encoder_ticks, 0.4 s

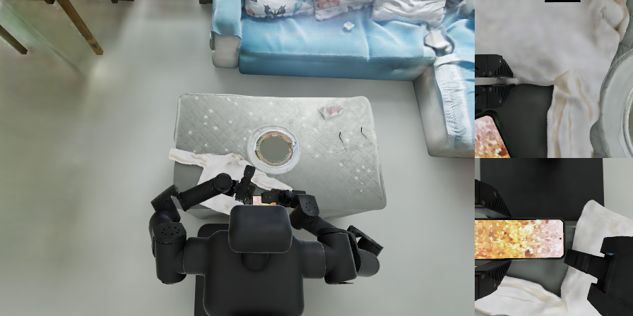R joints 7 -43 43 -133 41 56 70, 233 -129 43, 0 25 -97, 100 -1 0, 67. L joints -32 26 -67 -99 119 45 84, 273 6 22, 2 0 -100, -33 -94 -1, 9. Camera 45 49 1335, 31 0 -95, 1 -100 1
2132,1554,2534,540,2514,2685,2850,67,1684,2345,1285,924,3399,2562,3001,9

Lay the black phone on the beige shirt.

2133,1555,2531,540,2512,2681,2848,26,1668,2350,1265,920,3404,2550,2994,0
